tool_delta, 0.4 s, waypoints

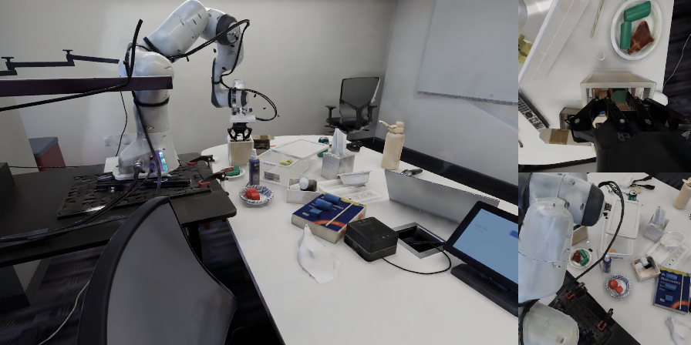R -107 459 1495, 0 100 1, -99 0 -15, 38. Camera 580, 0 39 92, 100 0 0

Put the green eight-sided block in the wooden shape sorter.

R492497512500500500462
